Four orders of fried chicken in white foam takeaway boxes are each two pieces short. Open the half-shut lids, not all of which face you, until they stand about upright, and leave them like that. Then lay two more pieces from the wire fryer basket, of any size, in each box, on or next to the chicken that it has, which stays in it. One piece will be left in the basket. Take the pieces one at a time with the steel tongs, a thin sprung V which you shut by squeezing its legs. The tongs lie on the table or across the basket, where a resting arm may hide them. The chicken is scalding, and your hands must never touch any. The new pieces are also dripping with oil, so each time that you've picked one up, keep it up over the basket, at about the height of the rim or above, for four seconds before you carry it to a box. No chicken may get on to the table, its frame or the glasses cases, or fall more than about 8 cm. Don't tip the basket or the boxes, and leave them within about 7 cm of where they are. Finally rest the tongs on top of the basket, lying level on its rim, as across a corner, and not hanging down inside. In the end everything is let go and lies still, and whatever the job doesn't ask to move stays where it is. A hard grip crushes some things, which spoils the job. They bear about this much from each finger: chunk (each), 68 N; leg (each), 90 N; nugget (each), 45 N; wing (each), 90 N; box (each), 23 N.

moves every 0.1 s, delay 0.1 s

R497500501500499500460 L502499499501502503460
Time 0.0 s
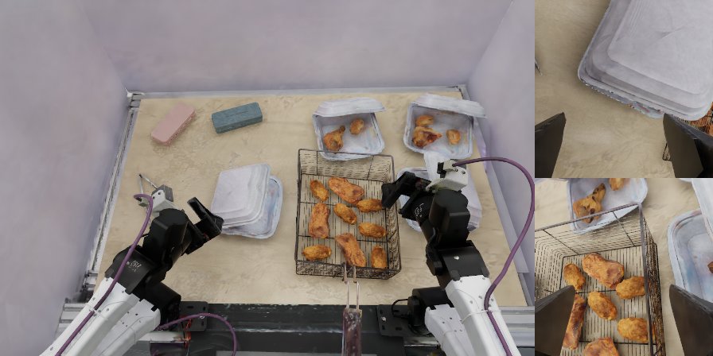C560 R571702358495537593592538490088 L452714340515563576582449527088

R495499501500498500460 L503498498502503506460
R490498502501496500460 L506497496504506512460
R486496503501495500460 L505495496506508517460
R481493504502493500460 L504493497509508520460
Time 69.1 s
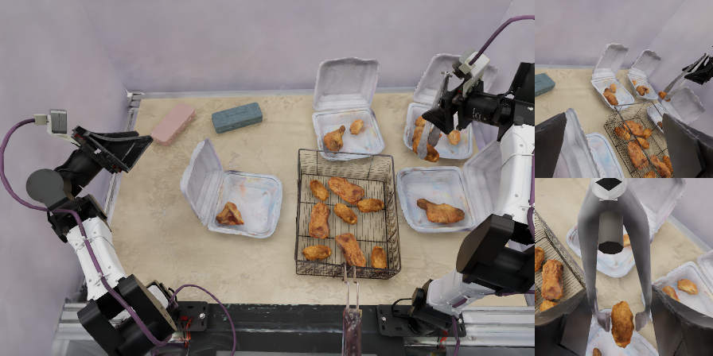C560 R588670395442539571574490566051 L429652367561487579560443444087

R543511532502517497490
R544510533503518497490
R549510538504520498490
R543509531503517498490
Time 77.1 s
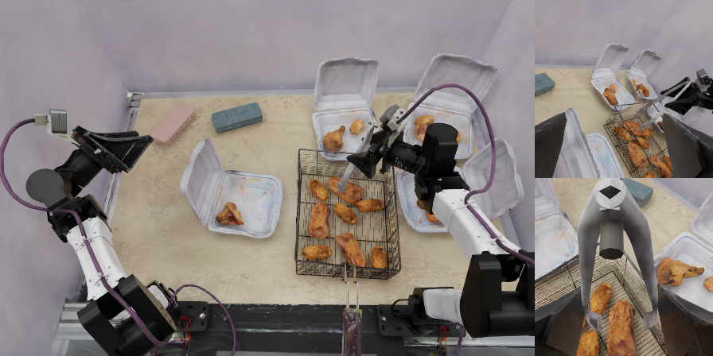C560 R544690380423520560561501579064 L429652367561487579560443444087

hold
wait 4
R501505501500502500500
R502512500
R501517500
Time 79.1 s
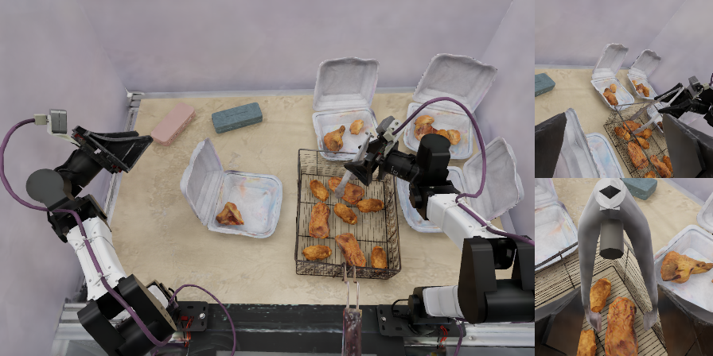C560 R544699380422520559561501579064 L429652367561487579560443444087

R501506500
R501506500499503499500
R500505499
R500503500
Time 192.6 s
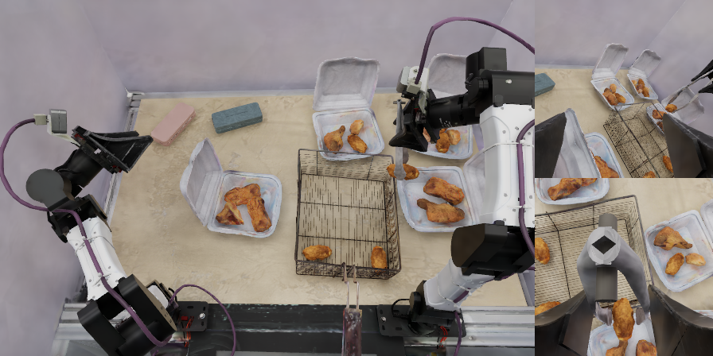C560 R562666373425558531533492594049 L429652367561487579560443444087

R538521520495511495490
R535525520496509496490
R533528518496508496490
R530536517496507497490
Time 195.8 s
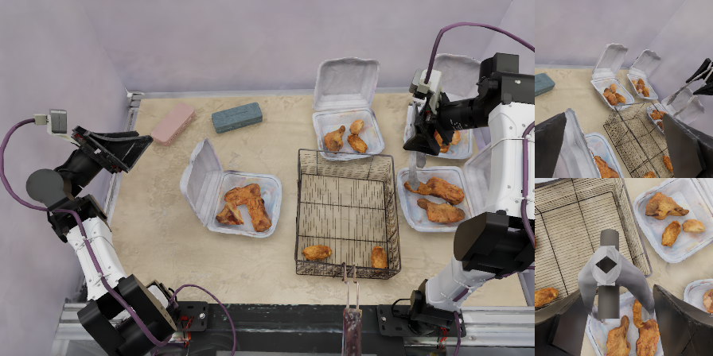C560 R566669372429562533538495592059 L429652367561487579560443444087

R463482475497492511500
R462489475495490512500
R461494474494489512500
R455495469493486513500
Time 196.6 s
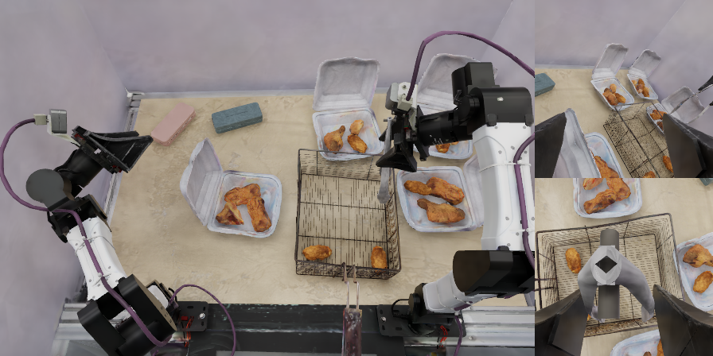C560 R548663358418553519522498598059 L429652367561487579560443444087

R464493477495488512500
R464493478496489512500
R463496478496488512500
R466497480496489511500
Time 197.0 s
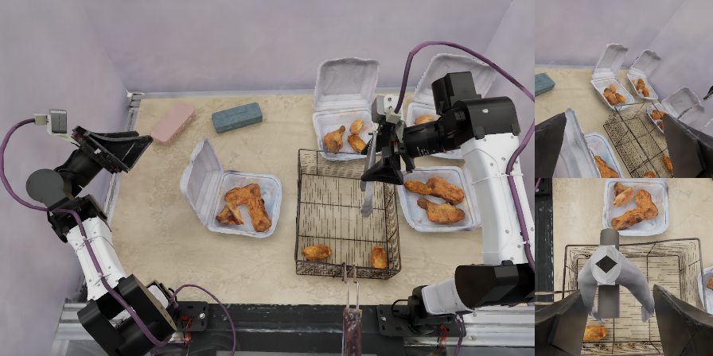C560 R538663349413548508510502599059 L429652367561487579560443444087

R464497478497488512500
R465499480497489512500
R465506479496488512500
R464508479496487513500
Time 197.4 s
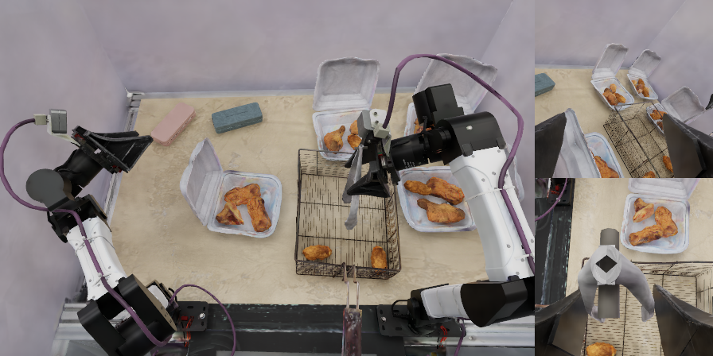C560 R529664341409542498499503600059 L429652367561487579560443444087

R473514486497490512500
R480519491497493510500
R485526495498496510500
R488528496499496509500
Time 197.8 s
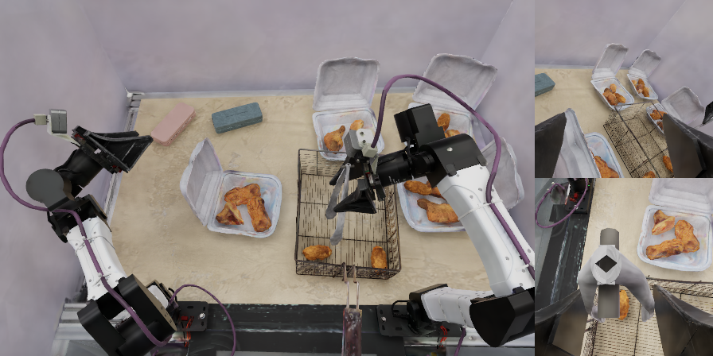C560 R525671337408537492494506600059 L429652367561487579560443444087

R489521497500496508500
R489515499501496508500
R489512500500496508500
R491514498499496507500
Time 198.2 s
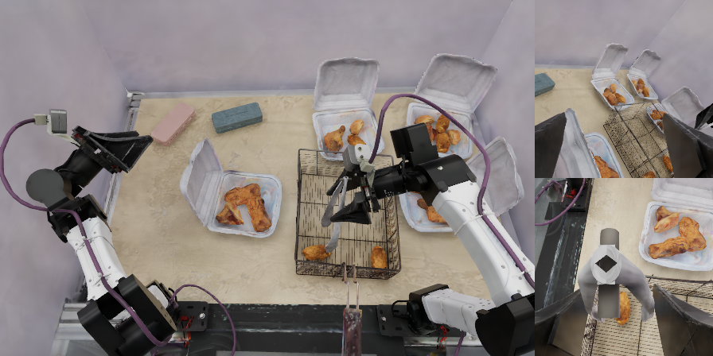C560 R524681336406534493494505600059 L429652367561487579560443444087

R491511497499496507500
R492509497499495506500
R492504497499495506500
R493503497498495506500
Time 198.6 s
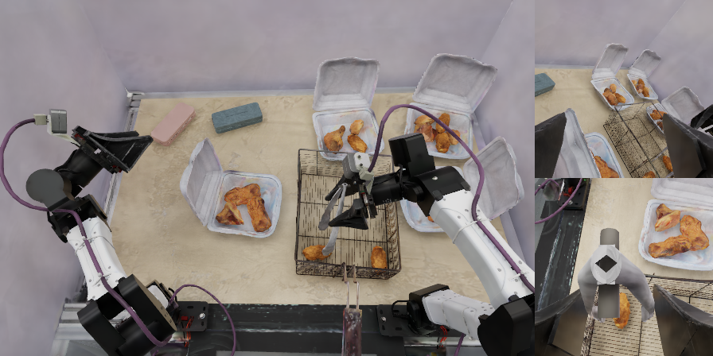C560 R524685335406532493494505600059 L429652367561487579560443444087

R493505497498496505500
R494507496497496505500
R494507496498496505500
R494504497498496505500
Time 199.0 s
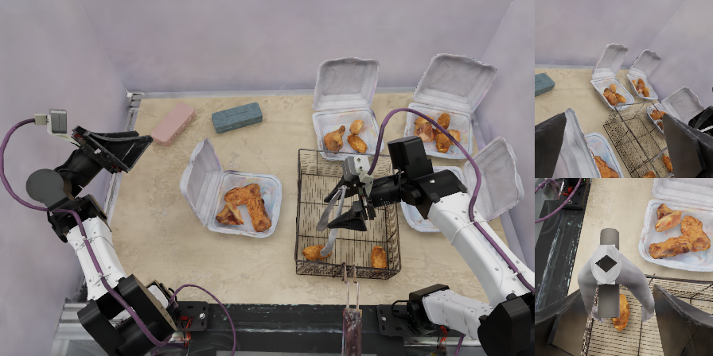C560 R524687335405531493494504600059 L429652367561487579560443444087

R494501497498496504500
R494499497498496504500
R494498496497496504500
R495498496497496504500
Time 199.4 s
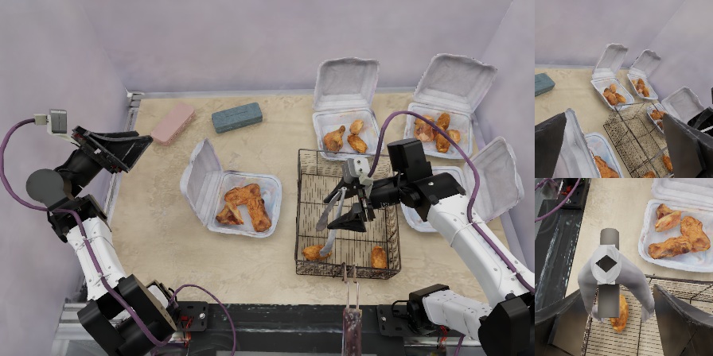C560 R523688336405530493494503600059 L429652367561487579560443444087

R495499496497496503500
R495499496497497503500
R496501497497497502500
R497502498497498501500
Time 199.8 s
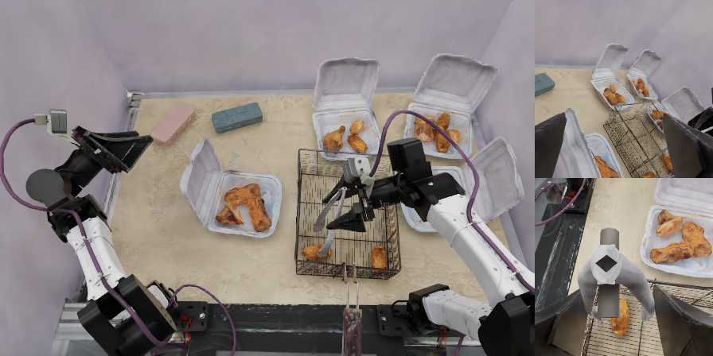C560 R522687335404527490491504600059 L429652367561487579560443444087

R499502500
hold
hold
hold
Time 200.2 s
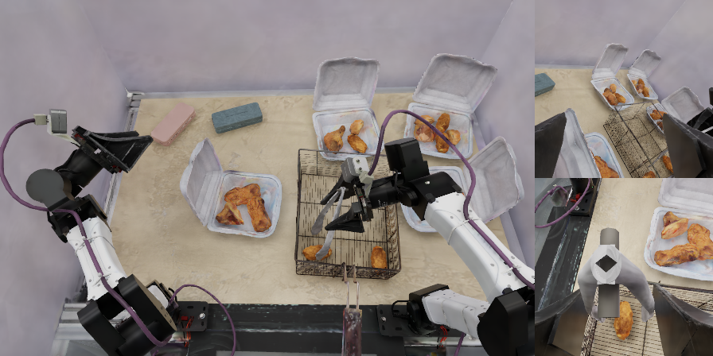C560 R522688335404526489490506599059 L429652367561487579560443444087

hold
R502507501501501498500
R503514501501501497500
R502520501501501497500
R502523501501501497500
R501522503501502497500
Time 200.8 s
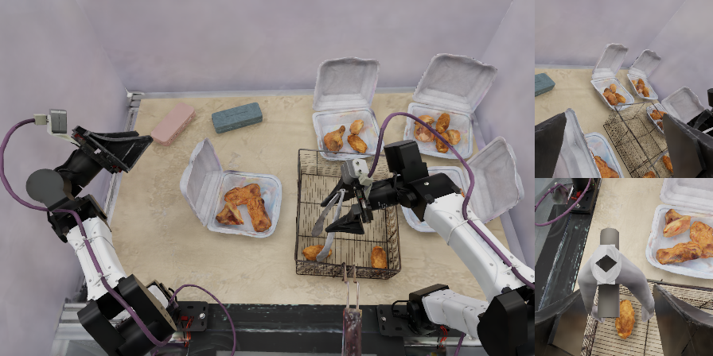C560 R522691333404527488490508599059 L429652367561487579560443444087

R500517505503502498500
R500515506504502498500
R500514506503502498500
R500514505503502498500
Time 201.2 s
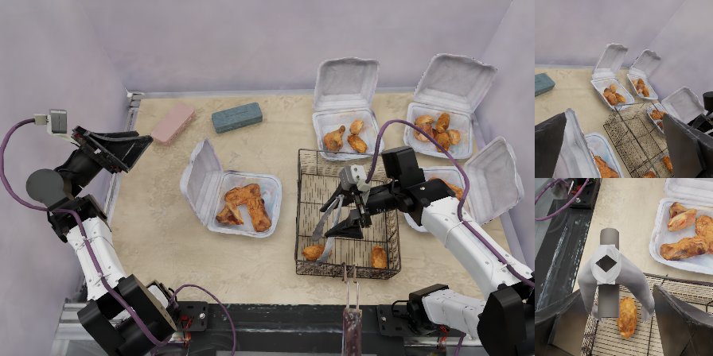C560 R522695333404527487489507599059 L429652367561487579560443444087

R500513505502502498500
R500512505502502497500
R500510506502502497500
R501509505502503497500
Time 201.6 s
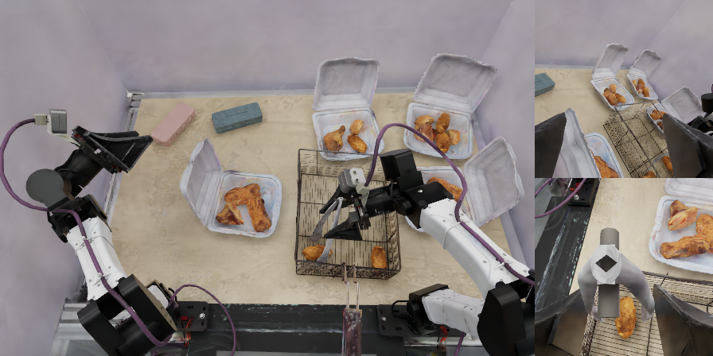C560 R522697333405527487489507599059 L429652367561487579560443444087

R501508505502503497500
R502508505501503497500
R502506505502503497500
R502506505501503497500
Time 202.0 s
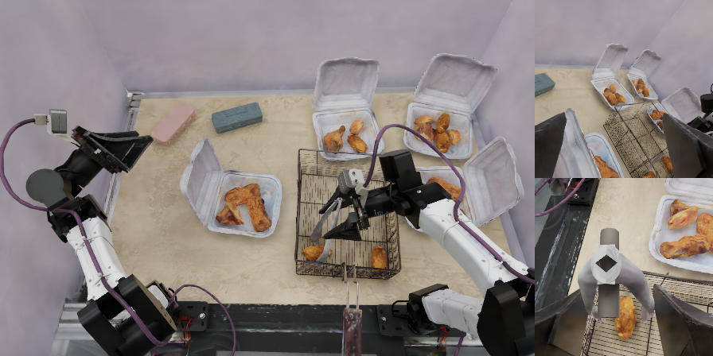C560 R522698333405527487489507599059 L429652367561487579560443444087

R502505504501503498500
R501504503
R501502502
hold
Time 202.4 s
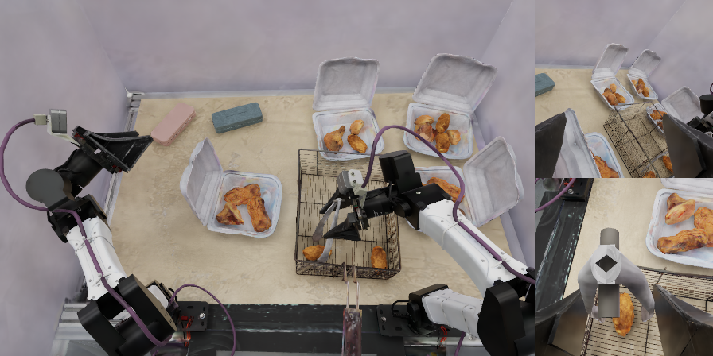C560 R522700334405529490491507599059 L429652367561487579560443444087

R500498501
R500497500
R500497500
R500498500
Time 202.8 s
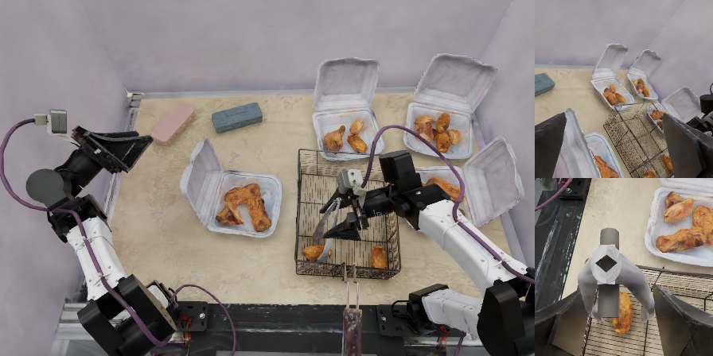C560 R522699334405529490491506599059 L429652367561487579560443444087

R500498500
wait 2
R500499499500499500467
R500499500500499500467
R500499499500499500475
R500499499500499500477
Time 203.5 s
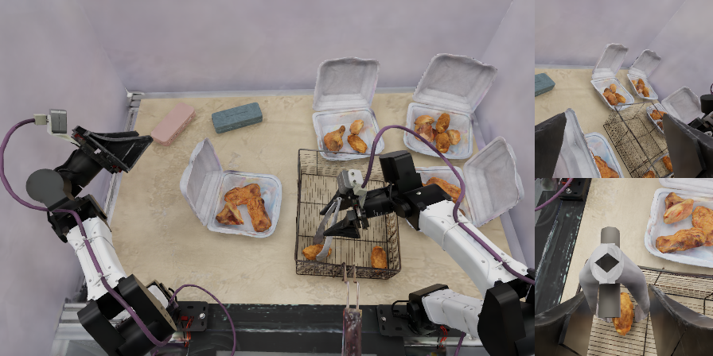C560 R522699334405529490491506599049 L429652367561487579560443444087

R500499499500499500477
R500499500500499500477
R500491500
R501483501
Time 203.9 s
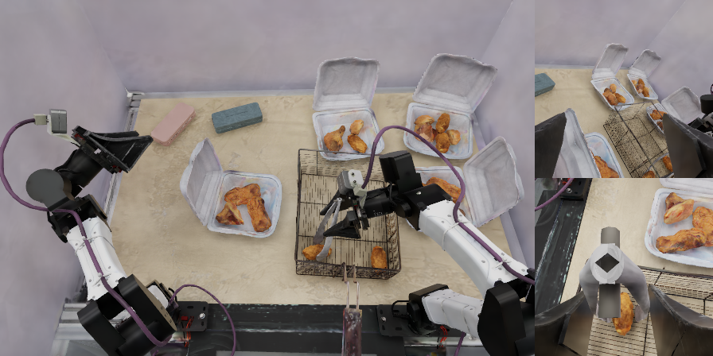C560 R522699334405529489491506599049 L429652367561487579560443444087

R502470502
R503462502
R505454503499500502490
R507451503497500502490
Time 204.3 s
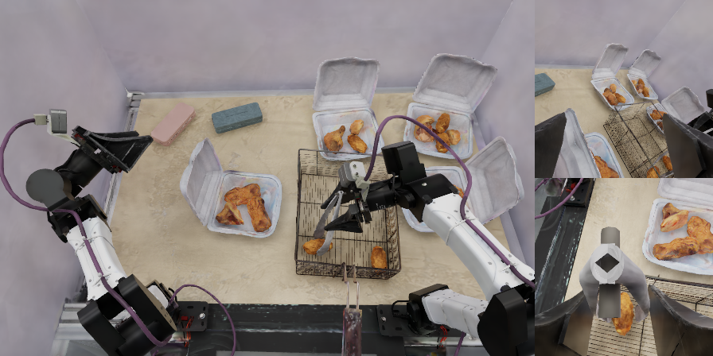C560 R522690335405530490490503599049 L429652367561487579560443444087

R509448503496500503490
R508447502495499503490
R507454500494499503490
R506460498494498503490
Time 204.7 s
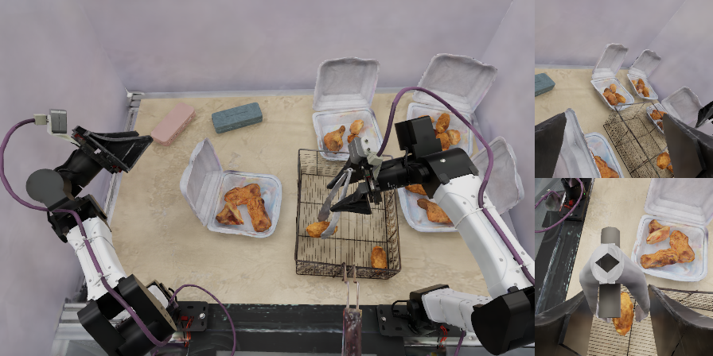C560 R525673339405529492492501600049 L429652367561487579560443444087

R505472496493498503490
R504478497494498503490
R502487496495498502490
R501492496496499502490
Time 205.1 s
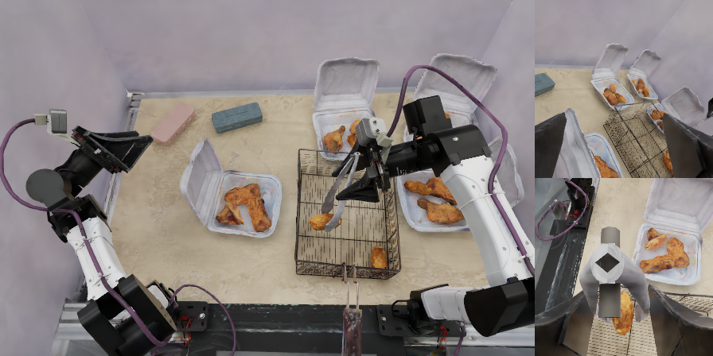C560 R526664340405528491491503600049 L429652367561487579560443444087

R500496496496499503490
R500497498497499503490
R500497499498499503490
R499496499498499503490
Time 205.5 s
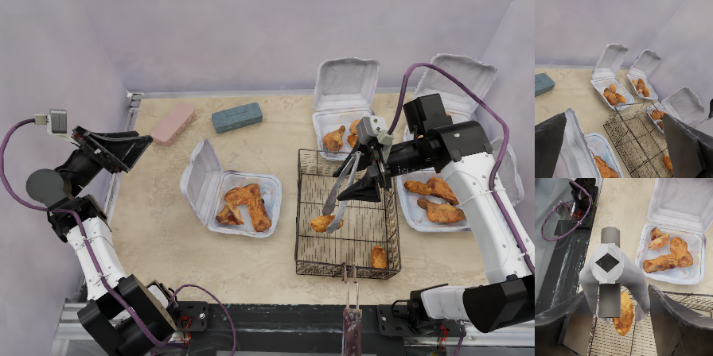C560 R526663339405528490491505599049 L429652367561487579560443444087

R499496500498499503490
R499497500
R499498501
hold
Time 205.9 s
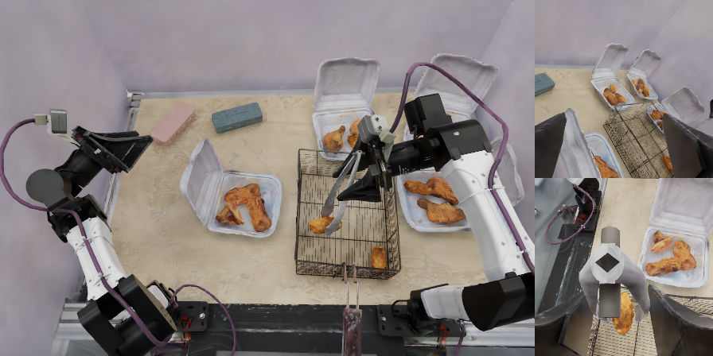C560 R526663339404526489490507599049 L429652367561487579560443444087

hold
hold
hold
hold
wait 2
